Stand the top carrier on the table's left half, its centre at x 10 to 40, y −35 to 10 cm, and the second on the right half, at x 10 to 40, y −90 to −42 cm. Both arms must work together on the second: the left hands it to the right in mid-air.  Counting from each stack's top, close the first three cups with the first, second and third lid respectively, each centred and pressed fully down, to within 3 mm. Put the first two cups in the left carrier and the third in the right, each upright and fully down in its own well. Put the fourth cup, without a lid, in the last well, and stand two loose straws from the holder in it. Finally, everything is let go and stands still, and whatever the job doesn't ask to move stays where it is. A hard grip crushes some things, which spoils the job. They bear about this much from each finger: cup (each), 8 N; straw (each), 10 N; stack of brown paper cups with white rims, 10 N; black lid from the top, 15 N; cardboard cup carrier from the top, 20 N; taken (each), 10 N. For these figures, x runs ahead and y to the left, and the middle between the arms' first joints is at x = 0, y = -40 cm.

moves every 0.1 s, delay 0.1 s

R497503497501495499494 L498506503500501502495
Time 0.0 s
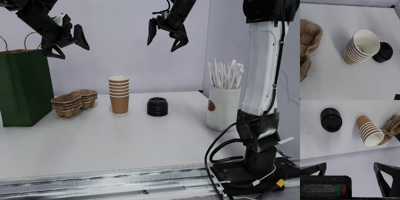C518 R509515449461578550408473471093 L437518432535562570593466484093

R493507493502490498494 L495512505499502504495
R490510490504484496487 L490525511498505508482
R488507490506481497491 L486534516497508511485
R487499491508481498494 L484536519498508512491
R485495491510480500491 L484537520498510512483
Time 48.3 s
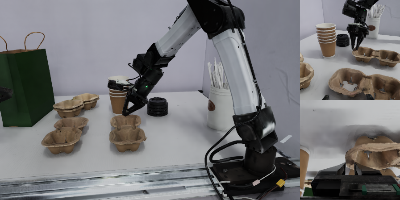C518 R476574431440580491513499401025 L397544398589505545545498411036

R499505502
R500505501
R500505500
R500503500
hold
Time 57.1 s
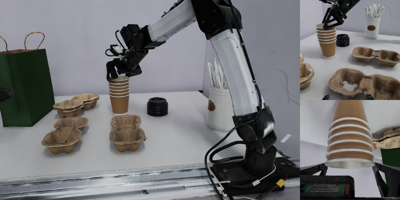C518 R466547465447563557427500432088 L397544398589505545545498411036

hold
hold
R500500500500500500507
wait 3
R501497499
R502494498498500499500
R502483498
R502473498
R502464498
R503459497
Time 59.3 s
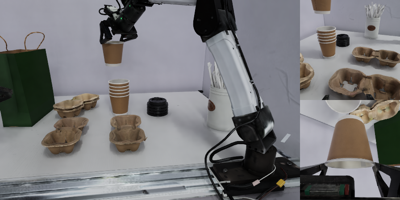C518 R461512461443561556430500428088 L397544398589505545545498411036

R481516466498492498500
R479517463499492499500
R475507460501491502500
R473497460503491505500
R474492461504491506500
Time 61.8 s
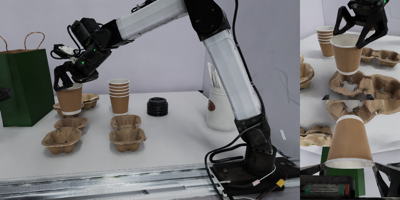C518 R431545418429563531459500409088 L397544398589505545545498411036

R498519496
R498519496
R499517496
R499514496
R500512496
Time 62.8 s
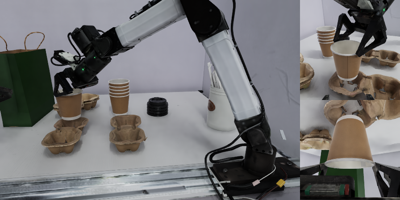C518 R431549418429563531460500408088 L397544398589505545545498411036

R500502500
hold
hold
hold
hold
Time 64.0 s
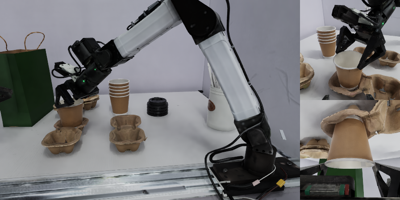C518 R431558417430564530460500408088 L397544398589505545545498411036

R497505502
R498507502
R500509501
R500507501
R500506501
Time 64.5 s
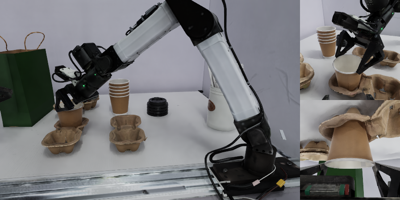C518 R430561417429563531460500408088 L397544398589505545545498411036

R500506501
R500505501
R500504501
hold
hold
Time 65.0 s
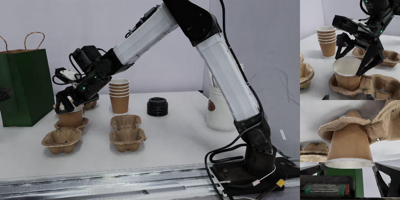C518 R430563417429563531460500408088 L397544398589505545545498411036

hold
hold
R501501501500500500514
R501501501500500500505
hold
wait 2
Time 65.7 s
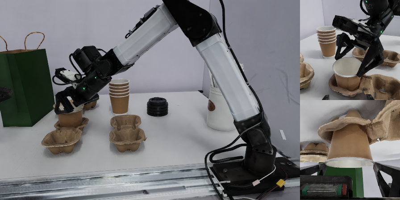C518 R430563417429563531460500408091 L397544398589505545545498411036

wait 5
R500494500
R500488500501500502500
R500473500501500504500
R500459500502500505500
R502445501502500505500
R505431503502501505500
R503433504502501506500
R514442510502504505500
R528458516501506503500
R533472518500507501500
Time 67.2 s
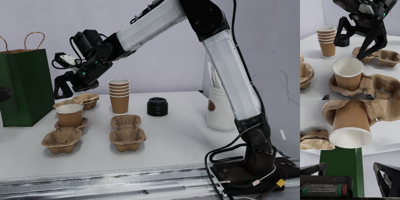C518 R431550418427560533459500409091 L397544398589505545545498411036

R540479521500509500500
R541482520500509500500
R543484521500510500500
R533482515500508501500
R533481516500508501500
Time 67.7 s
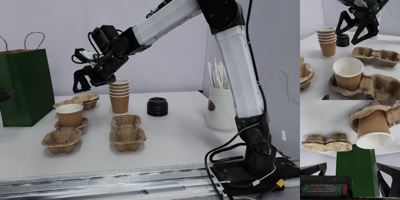C518 R445548427432562540450501413091 L397544398589505545545498411036

R535482517500509501500
R542485520499510501500
R534485515500509501500
R535484517500509501500
R536484517500509501500
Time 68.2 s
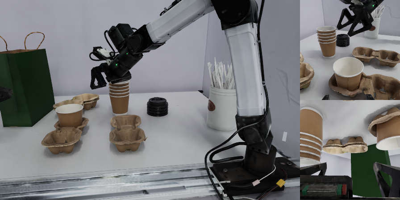C518 R458547436437562546441501419091 L397544398589505545545498411036

R541486518499510501500
R533486513499508501500
R533487516500508501500
R529490515500507501500
R529493514499507501500
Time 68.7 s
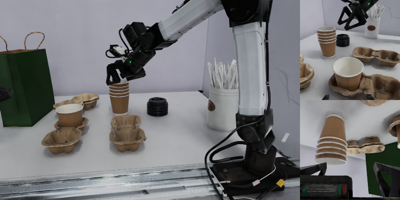C518 R471546444443563553432501426091 L397544398589505545545498411036

R522490510500505501500
R514492509500503502500
R506494506
R502498505500501502500
R499499505
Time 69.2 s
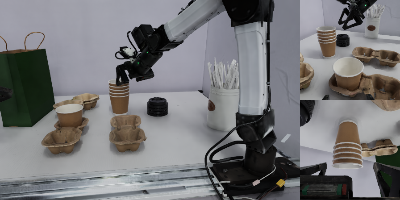C518 R478548449448564556427501431091 L397544398589505545545498411036

R497501505
R497504505
R496505506
R497504507
R497503506
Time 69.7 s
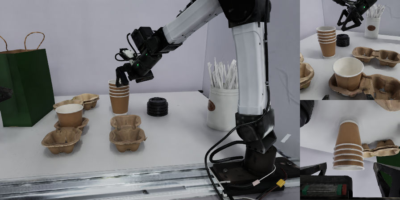C518 R478550451448564557427501432091 L397544398589505545545498411036

R497500504
R496497501
R496495500
R497496499
R497496499
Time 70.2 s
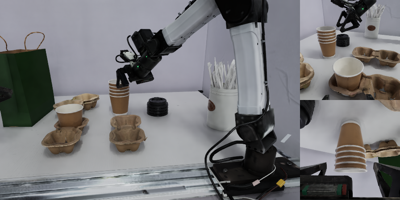C518 R478551452448564557426501432091 L397544398589505545545498411036

R497497499
R497497499
R498497500
R499497500
R499497500
R499497501
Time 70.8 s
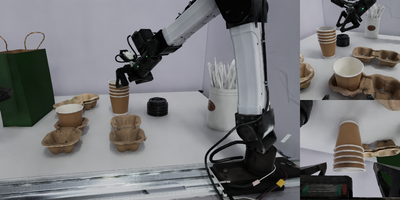C518 R477551452447564556428500431091 L397544398589505545545498411036

R500497501
R500497501
R500497501
R500498501
R499498501
R499498501
R499498501
R495498507
R491499513
R485501519
R483508520
R488511513
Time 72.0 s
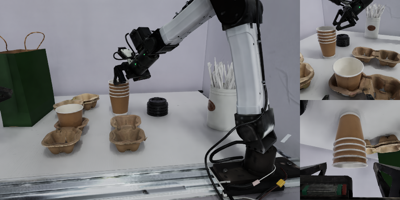C518 R474549456446562557427500431091 L397544398589505545545498411036

R489509510
R491507509
R489504510
R493507506
R496510503497500497500
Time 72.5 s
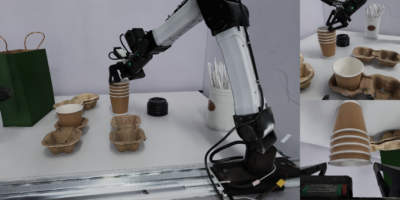C518 R469549462445560558427500431091 L397544398589505545545498411036

R497510502497500497500
R495508504498500498500
R495508504498500498500
R496506503498500497500
R497504502497500497500
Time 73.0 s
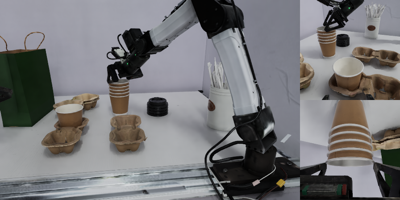C518 R466549464445561558427500431091 L397544398589505545545498411036

R499504500497501497500
R501506499497501497500
R502510497497501497500
R503511498497501497500
R502510498497501498500
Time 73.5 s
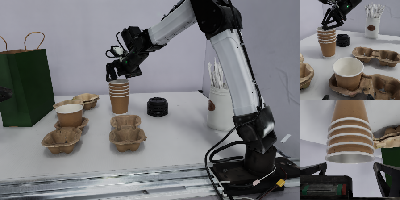C518 R466548465446561558427500431091 L397544398589505545545498411036

R503510498497501498500
R502509498498501498500
R502506499
R501504499
R501502500
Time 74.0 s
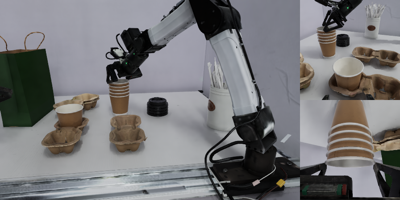C518 R466550465447563557427500431091 L397544398589505545545498411036

hold
hold
R501501500500500500493
R501501500500500500493
R501501500500500500495
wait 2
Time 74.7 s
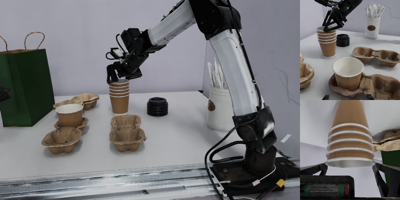C518 R466550465447563557427500431088 L397544398589505545545498411036

hold
R500501500500500500507
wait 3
R502497499499500499500
R502494497498500498500
R502482497
R502471497
R502457499
R501445500
R501441500
R502440498501500501500
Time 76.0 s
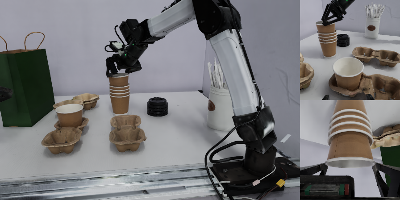C518 R466541465448565555427500431088 L397544398589505545545498411036

R503443496
R503447495
R500453489500498500500
R497462483499497500500
R492485470498494498500
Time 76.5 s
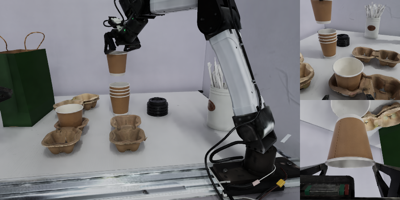C518 R465520466446561558427500431088 L397544398589505545545498411036

R485498458498491498500
R481501454499490499500
R482498451500489500500
R482484454503490504500
R481478454505490506500
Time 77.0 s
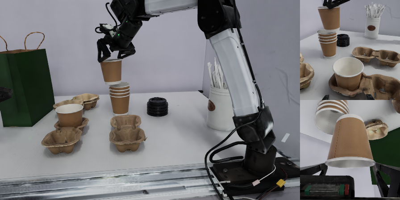C518 R460528453446569548434500425088 L397544398589505545545498411036

R485475465506492507500
R483477465505491507500
R483481465505491507500
R481485459504490506500
R483483464504491506500
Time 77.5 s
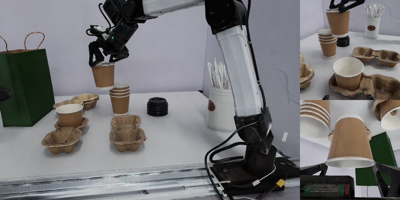C518 R455530439441568543442500419088 L397544398589505545545498411036

R482480463504491507500
R483481463504491507500
R482484458504490507500
R484481464504491507500
R483482464504491507500
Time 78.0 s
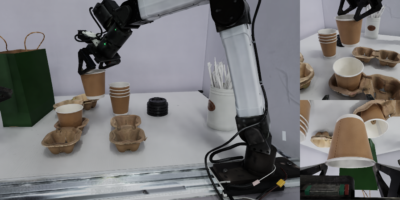C518 R449534425436568536451500413088 L397544398589505545545498411036

R483482465504491507500
R481485459503490507500
R484483465503492506500
R484483464503492506500
R484483464503492507500
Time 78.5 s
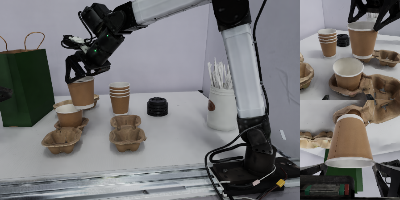C518 R443537412432568529461500408088 L397544398589505545545498411036

R482487459503491506500
R486486466502492506500
R485490468502493506500
R485497471502493506500
R485503469502493505500
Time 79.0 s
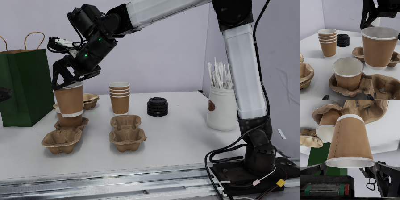C518 R438539400429567522470500405088 L397544398589505545545498411036

R487500474502494505500
R489503483502496505500
R492508492501498504500
R493512495501499503500
R493512495501499503500
